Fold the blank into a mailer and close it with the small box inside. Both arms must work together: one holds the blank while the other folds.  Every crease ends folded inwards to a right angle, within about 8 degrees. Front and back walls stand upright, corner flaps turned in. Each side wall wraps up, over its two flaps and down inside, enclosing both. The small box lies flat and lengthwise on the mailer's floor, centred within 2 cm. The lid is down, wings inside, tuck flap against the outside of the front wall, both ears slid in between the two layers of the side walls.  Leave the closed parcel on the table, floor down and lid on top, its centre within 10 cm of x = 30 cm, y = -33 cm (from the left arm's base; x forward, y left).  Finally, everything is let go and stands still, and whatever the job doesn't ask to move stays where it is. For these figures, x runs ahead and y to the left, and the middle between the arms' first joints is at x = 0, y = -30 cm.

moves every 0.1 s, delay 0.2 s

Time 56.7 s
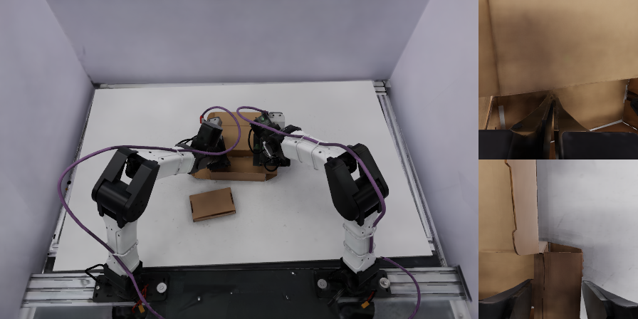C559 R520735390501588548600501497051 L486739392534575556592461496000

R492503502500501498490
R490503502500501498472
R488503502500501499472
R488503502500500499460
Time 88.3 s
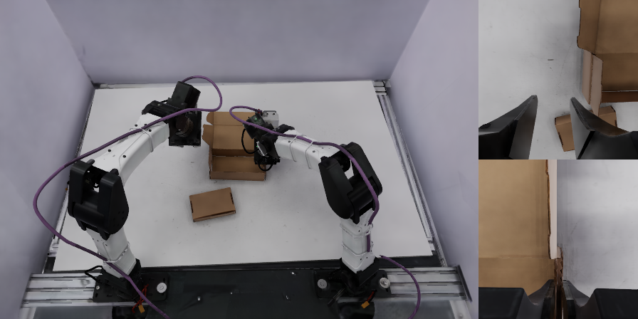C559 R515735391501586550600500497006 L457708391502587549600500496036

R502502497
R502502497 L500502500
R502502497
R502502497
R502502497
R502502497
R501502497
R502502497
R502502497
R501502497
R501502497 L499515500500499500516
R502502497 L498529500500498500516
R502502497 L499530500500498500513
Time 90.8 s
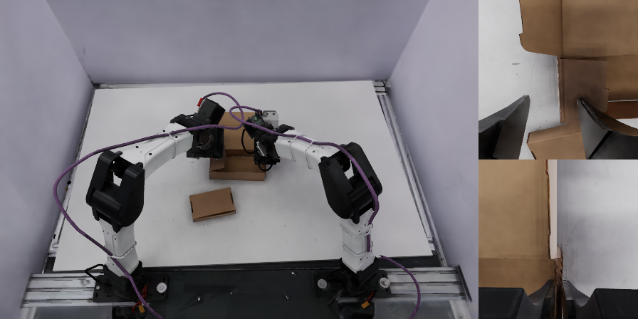C559 R516735391501586550600500497006 L471724389502588547600500494053

R501502497 L492526503502497500500
R501502497 L492519504502497500500
R501502497 L490514505
R501502497 L488508507502498500500
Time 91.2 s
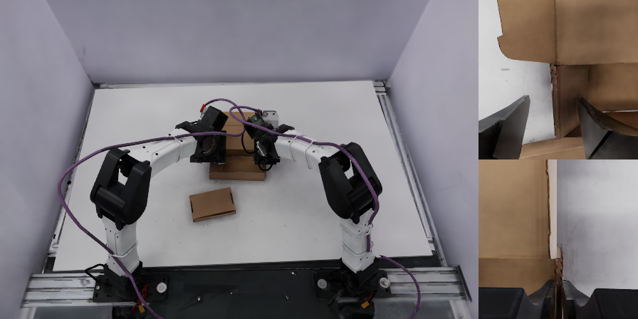C559 R516735391501586550600500497006 L471731389502588547600500495053

R502502497 L488507506
R502502497 L491504504
R501502497 L496502503
R501502497 L499500502
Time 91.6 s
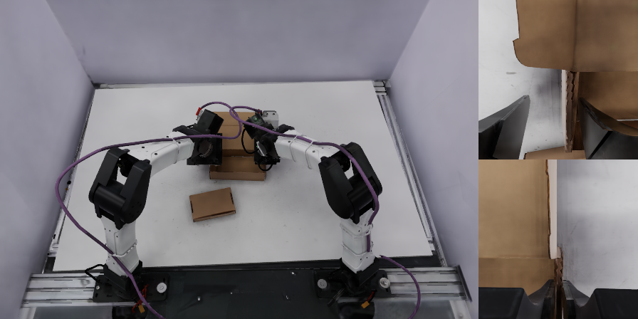C559 R516735391501586550600500497006 L468734390501588548600500497054

R501502497
R501502497 L502501501501500500483
R501502497 L505501501501500500483
R501502497 L508501500500500500488
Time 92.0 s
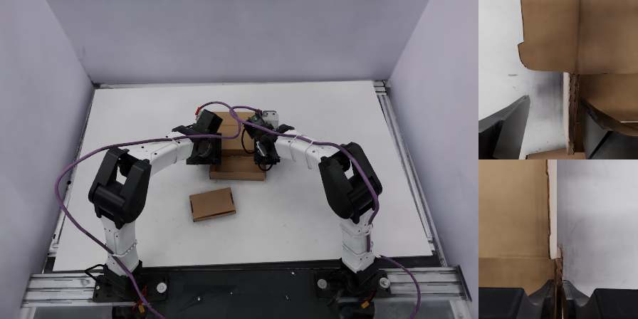C559 R516735391501586550600500497006 L468734390501588548600500497051

R502502497 L504501501
R502502497 L506501501500499501481
R501502497 L508501501500499501481
R501502497 L506501501500498502468
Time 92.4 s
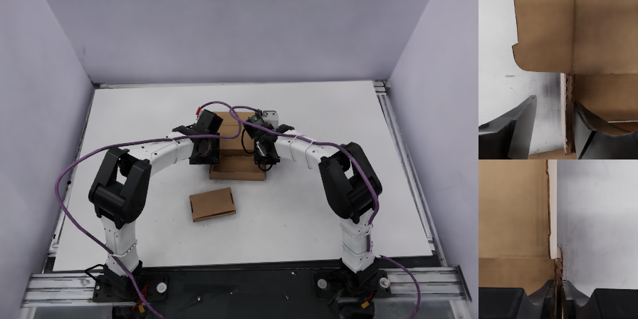C559 R515735391501586550600500497006 L469734390503587549600499496035

R501502497 L501500501500497502480
R502502497 L497500501500497503490
R502502497 L499498501500498501495
R502502497 L499497502500498501495
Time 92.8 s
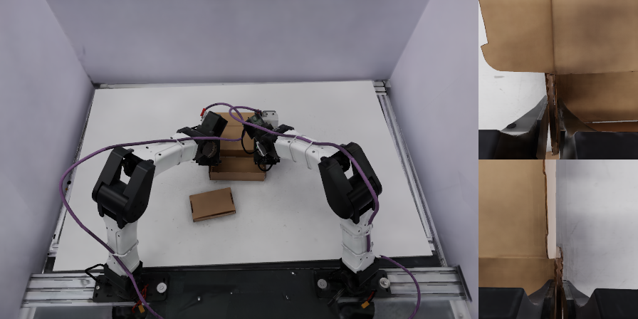C559 R515735391501586551600500498006 L472735390503587549600499495006

R502502497 L499497502500498501495
R502502497 L500498501
R501502497 L500498501
R502502497 L499499502
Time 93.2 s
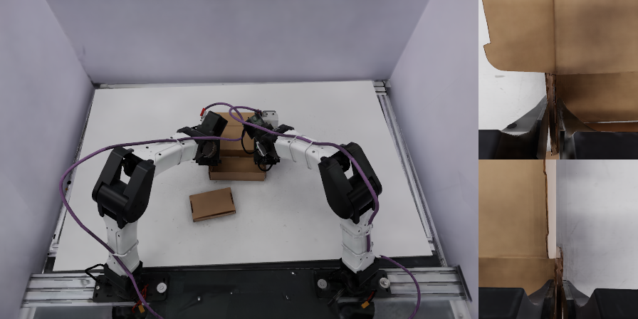C559 R515735391501586551600500498006 L472735390503587549600499496006

R501502497 L498499502
R501502497 L499499502
R502502497
R501502497
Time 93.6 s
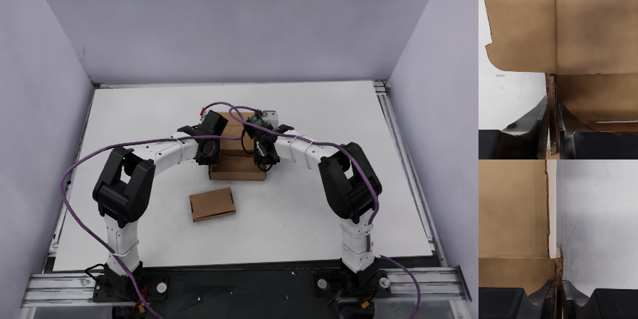C559 R515735391501586551600500498006 L472734390502588548600500496006

R502502497
R501502497
R501502497
R501502497
R502502497
R501502497
R501502497
R501502497 L499500501500500501514
R501502497 L499500501500500500507
R501502497 L500500501500500500506
R501502497 L502502498
R501502497 L503502496
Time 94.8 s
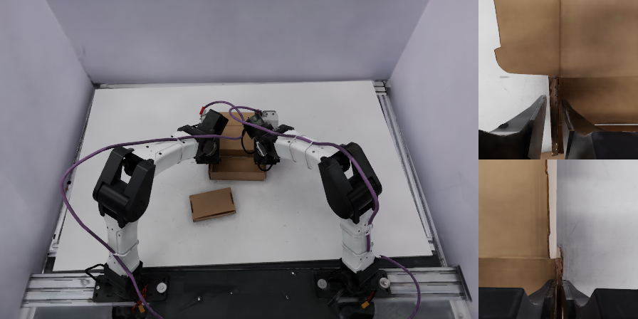C559 R516735391501586551600500498006 L471734391500587550600501498014

R501502497 L503502497
R502502497 L503502497
R501502497 L503502497498501499511
R501502497 L503502497499501499511
R501502497 L503502497499501499508
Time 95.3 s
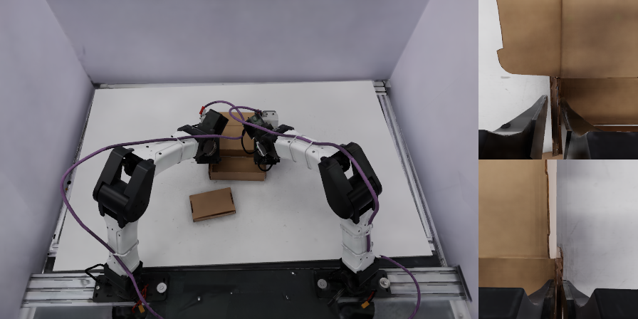C559 R516735391501586551600500498006 L471733391500587550600501498014

R501502497 L501502498
R501502497 L500501498
R501502497 L500501498
R501502497 L500485501
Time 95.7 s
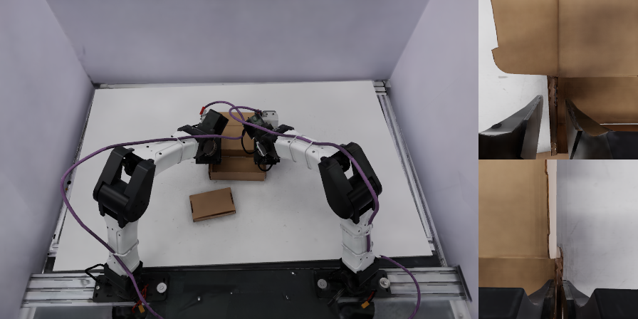C559 R516735391501586551600500498006 L472734391501587549600500497023

R501502497 L499469505
R501502497 L499453508
R501502497 L500443510
R501502497 L496459503
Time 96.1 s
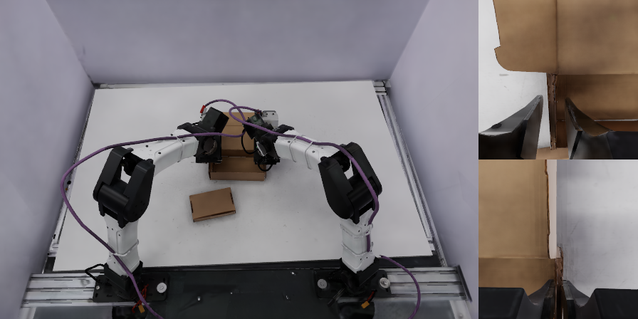C559 R515735391501586551600500498006 L472730392501587549600500497023

R501502497 L493477496
R501502497 L483487497498500495505
R501502497 L475482505500500488505
R502502497 L470477514503500481508
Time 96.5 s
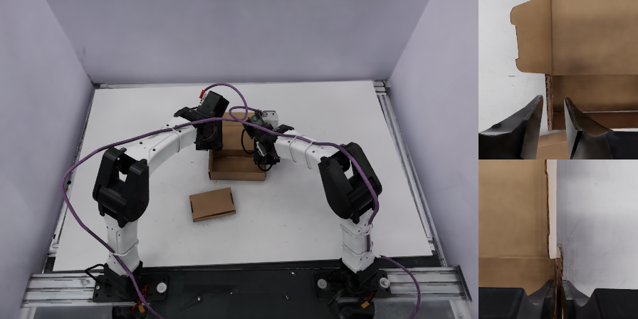C559 R516735391501586551600500498006 L473720395502587550600499498024

R501502497 L471471519506501478505
R501502497 L487472515508503482500
R501502497 L499477516509506482500
R501502497 L507484516509508483500
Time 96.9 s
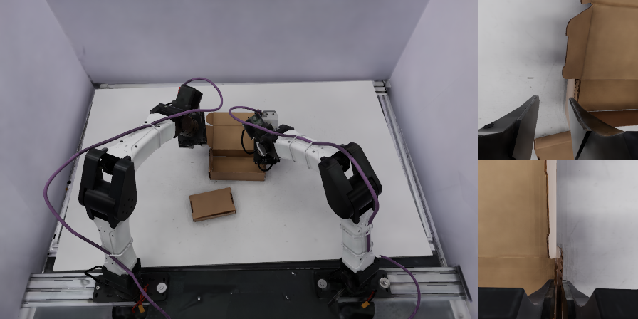C559 R516735391501586551600500498006 L461718399511587548599485504032

R501502497 L506487517509507483500
R501502497 L502487518509506485500
R501502497 L502488517509505488500
R501502497 L506490514509506490500
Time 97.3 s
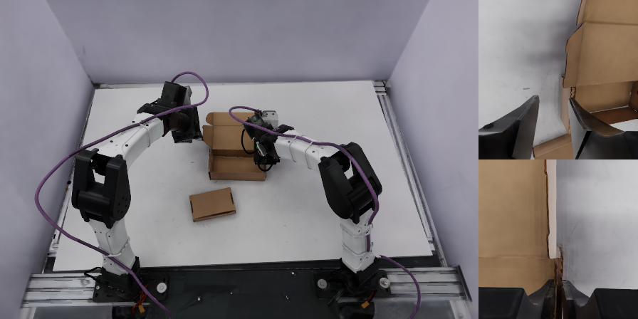C559 R516735391501586551600500498006 L460716403526582551595470501032

R501502497 L507493513508506491500
R501502497 L505495512507505492500
R501502497 L505496512507505492500
R501502497 L502499511506504494500
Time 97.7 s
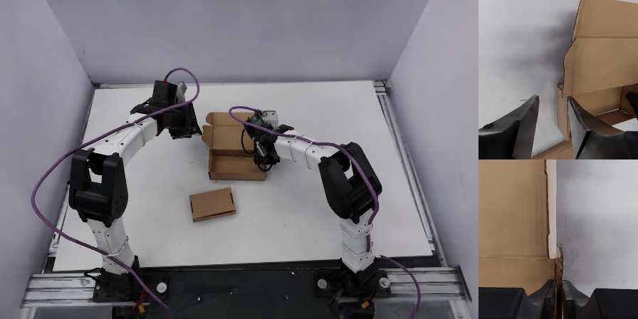C559 R516735391501586551600500498006 L460714406534577554592461497032

R501502497 L502502507504503496500
R501502497 L503502504503503497500
R501502497 L503502502503503498500
R501502497 L503502502502503499500
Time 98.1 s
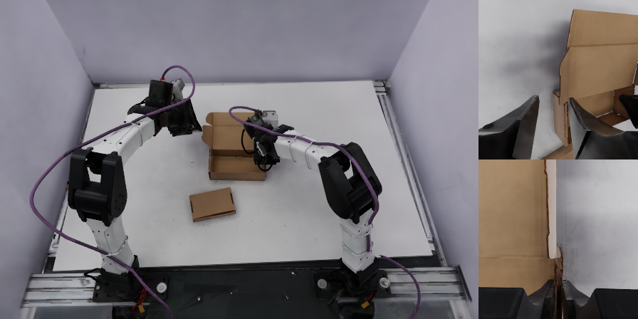C559 R516735391501586551600500498006 L460713409539573557590456494032

R501502497 L502502502502502499500
R501502497 L501501502
R501502497
R501502497
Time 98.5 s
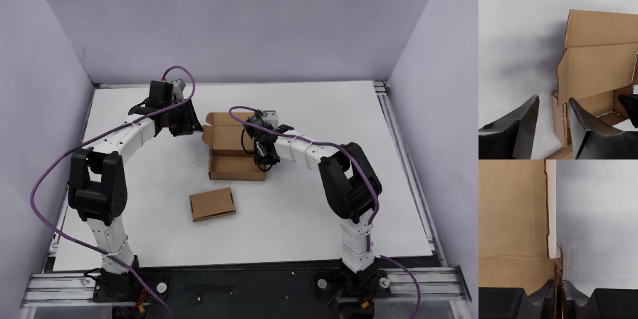C559 R516735391501586551600500498006 L461714409541572557589455492032

R501502497
R501502497
R501502497
R501502497
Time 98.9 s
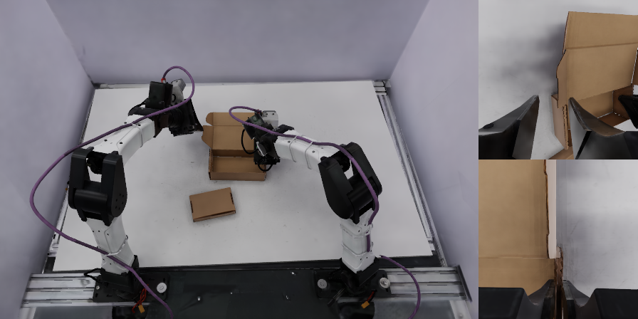C559 R516735391501586551600500498006 L461714410541571557589455491032

R501502497 L504505501499500502500
R501502497 L509510502498500503500
R501502497 L513515504497500504500
R501502497 L516516506497500505500
R501502497 L518510508498500505500
R501502497 L517505509499499506500
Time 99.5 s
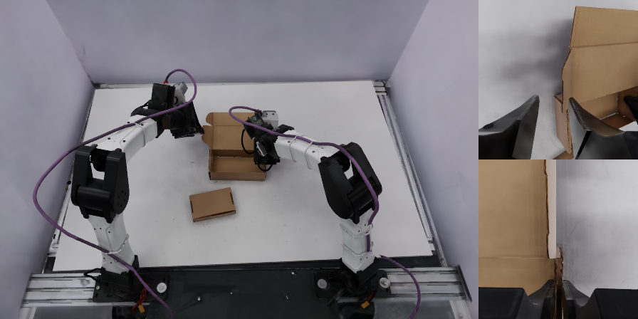C559 R516735391501586551600500498006 L462719410540573555590456492032

R501502497 L511500507500498505500
R501502497 L507498504500497508500
R501502497 L506497502500496512500
R501502497 L507495502500495518500
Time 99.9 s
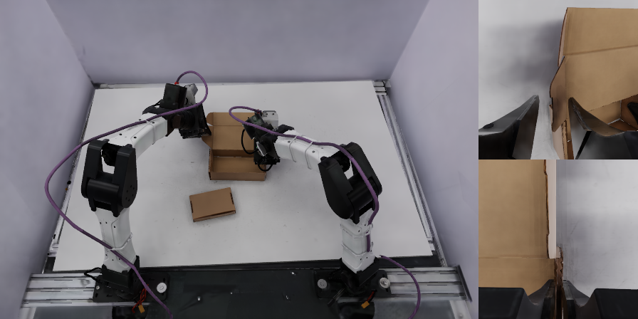C559 R516735391501586551600500498006 L467723411539576553591459491032

R501502497 L509495501500495523500
R501502497 L504497499500495520500
R501502497 L499500498499495523500
R501502497 L494502497499494525500
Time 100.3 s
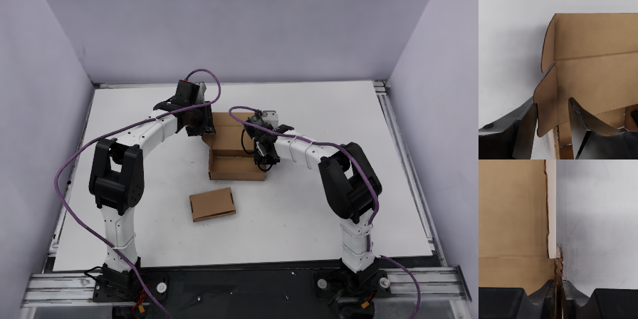C559 R516735391501586551600500498006 L471722412529579554595471492032

R501502497 L493500500500494521500
R501502497 L497500497500495523495
R501502497 L497500496500495526495
R501502497 L495498499501495522500
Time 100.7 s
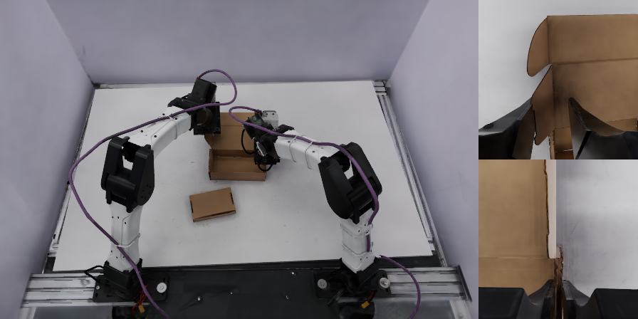C559 R516735391502586551600500498006 L473723413513583554599488494032

R501502497 L493498496501496516481
R501502497 L489496494500496511481
R501502497 L488493497500496508487
R501502497 L490493498501496506500
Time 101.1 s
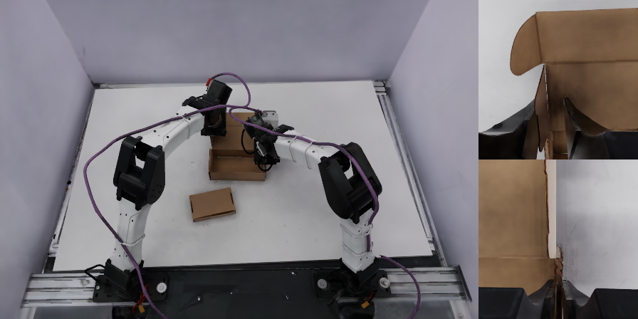C559 R516735391502586551600499498006 L475725412501584554600503495015

R501502497 L492493499501497505500
R501502497 L495493501501497504500
R501502497 L497493501501498503500
R501502497 L497495501501498502492
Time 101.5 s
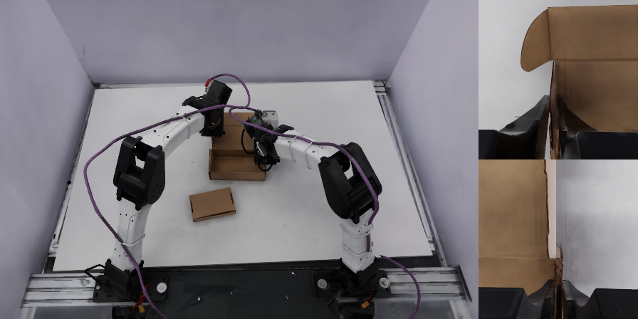C559 R516735391502586551600499498006 L473724412496584554600506497008

R501502497 L498500500501499502492
R501502497 L496502500
R501502497 L496503499
R501502497 L496503499
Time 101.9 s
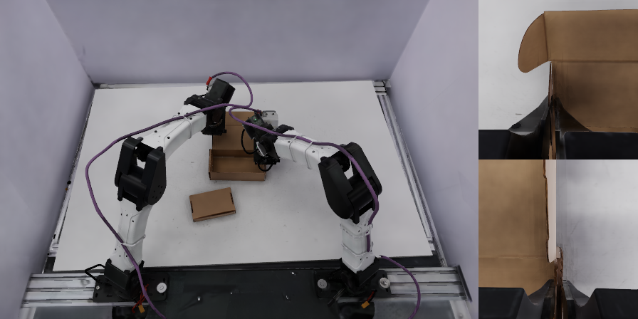C559 R515735391501586551600499498006 L474722412495583555600508498001

R501502497 L496503499
R501502497 L496503499
R501502497 L496502499
R501502497 L496502499
R501502497 L497501499
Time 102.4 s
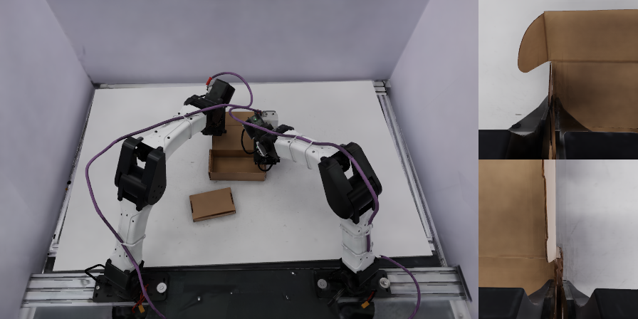C559 R515735391501586551600499498006 L474723412494583555600508498001

R501502497 L497500499
R501502497 L497500499
R502502497 L497500499
R501502497 L497500499
R501502497 L497500499
R501502497 L497500499
R501502497 L497497498506500501500
R502502497 L497493496513500500500
R501502497 L497490495519500501500
R501502497 L498488495522500502500
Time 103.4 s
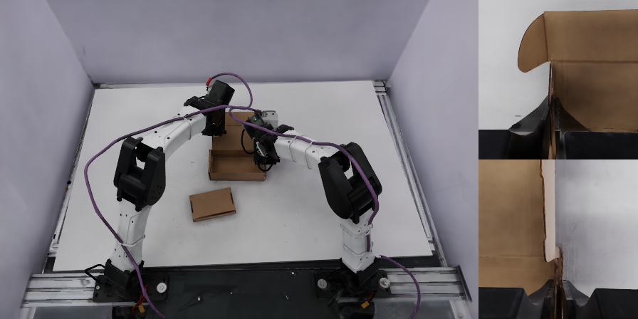C559 R515735391501586551600499498006 L474723412495581558600507498001

R502502497 L498488495523499502500
R502502497 L498488494523499502500
R501502497 L498489494523499502500
R501502497 L498489494523499502500
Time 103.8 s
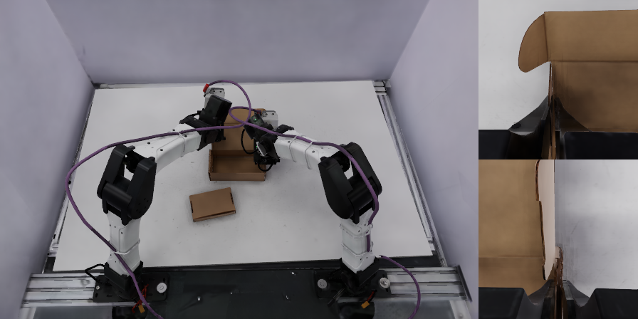C559 R515735391501586551600499498006 L474720410497566575600506499001

R501502497 L498492497516499503500
R502502497 L499495499509499503500
R501502497 L498497501503499503500
R501502497 L498498501
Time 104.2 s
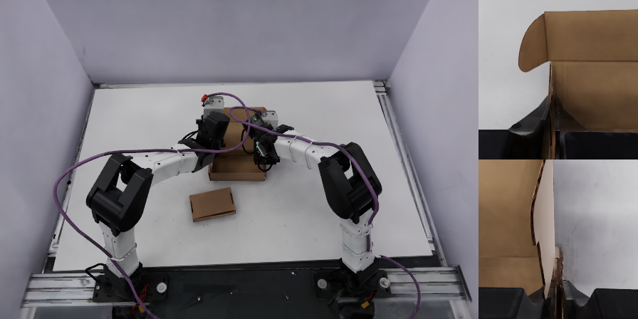C559 R515735391501586551600499498006 L474718407496549587600506501001

R501502497 L498499501
R501502497 L498499501
R502502497 L498499501
R501502497 L498499501
R501502497 L498499501
R501502497 L498499501
R502502497 L498499501
R502502497 L498499501
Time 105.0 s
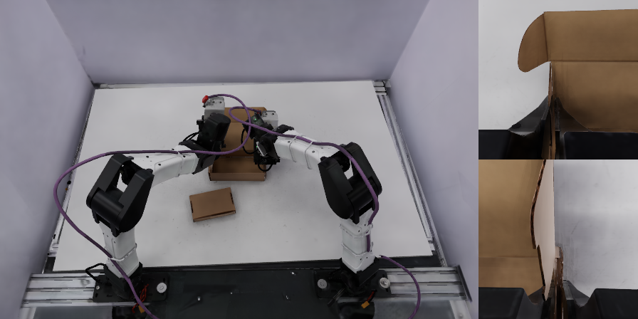C559 R515735391501586551600499498006 L474717407496548588600507501001

R502502497 L498499501
R502502497 L498499501
R502502497 L498499501
R501502497 L498500501501499501514
R502502497 L498499501501499500512
R502502497 L499500501501499499510
R502502497 L506501500500501495500
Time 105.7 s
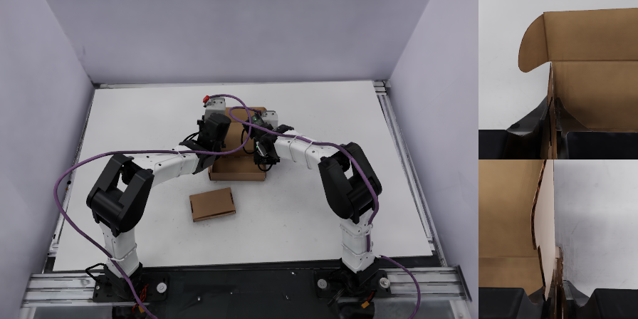C559 R515735391501586551600499498006 L473717407494547588599511501008

R502502497 L507501500500501494500
R502502497 L507501500500501494500
R502502497 L507500500500501494511
R502502497 L506500500500501495511
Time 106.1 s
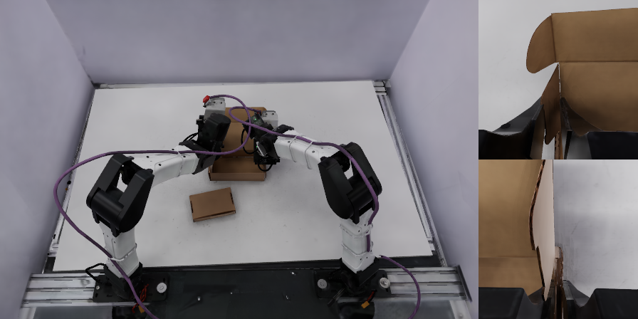C559 R515735391501586551600499498006 L472717407492547588599513502013

R502502497 L507500500500501495508
R502502497 L511499499500503496500
R502502497 L511498499500503497500
R502502497 L510498500500503497500
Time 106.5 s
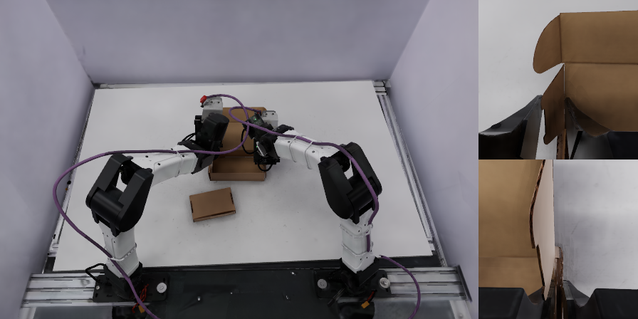C559 R515735391501586551600499498006 L470718408491547588599511504024

R502502497 L509484494500503498500
R502502497 L509470489500503498500
R502502497 L509456483
R502502497 L510441480
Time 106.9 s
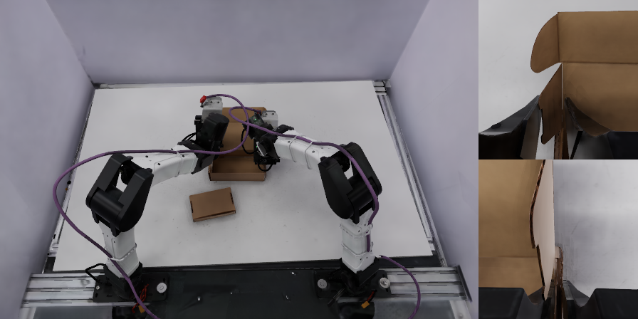C559 R515735391501586551600499498006 L471718407492548587599510504024

R502502497 L509446486503501498500
R502502497 L504463491
R502502497 L486485488497503500513
R502502497 L470497483493506501513
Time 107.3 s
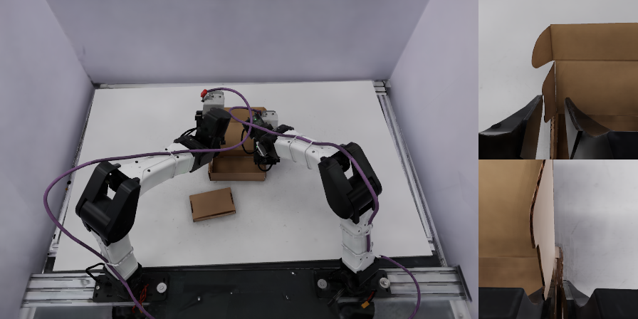C559 R515735391501586551600499498006 L474706403496547588600507501024

R502502497 L460498477491510500509
R502502497 L467493483494509500500
R502502497 L472494482494512499511
R502502497 L475500479492516500511
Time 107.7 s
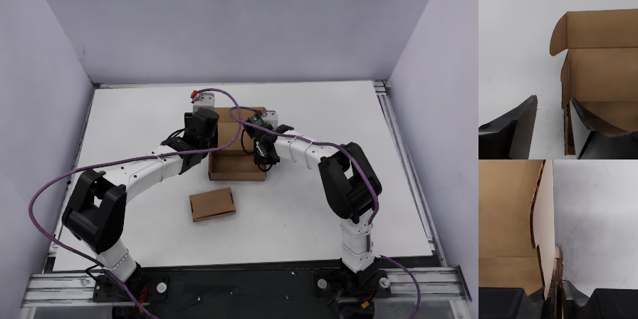C559 R515735391501586551600499498006 L466705399499552585600505498036

R502502497 L472507474490518500508
R502502497 L473506471490521501509
R502502497 L481506467491525502508
R502502497 L496510463491530503511
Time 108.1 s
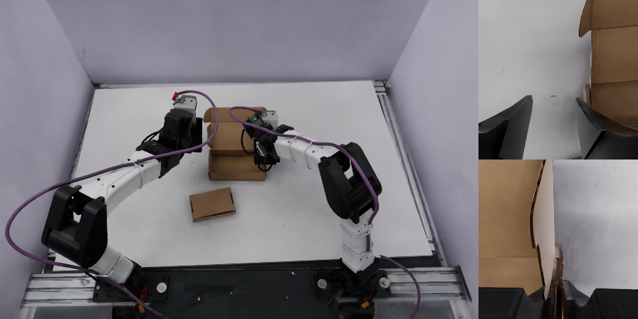C559 R515735391501586551600499498006 L456706394508558581599502489048

R502502497 L505513461491532504506
R502502497 L512514462493533505508
R502502497 L513515462494533506500
R502502497 L514514462495532506507
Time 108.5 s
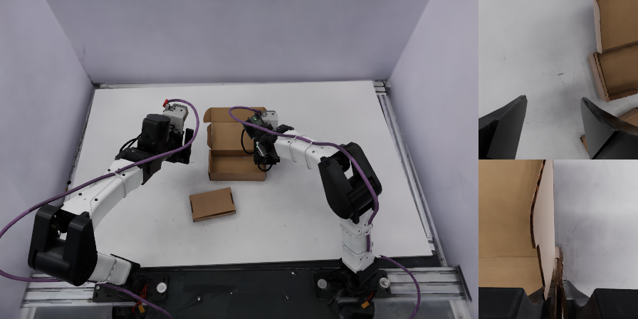C559 R515735391501586551600499498006 L451708385524564573595502468061

R501502497 L513513463495531505505
R502502497 L513512463495531505507
R502502497 L513513463495532505500
R502502497 L513513462495532505507
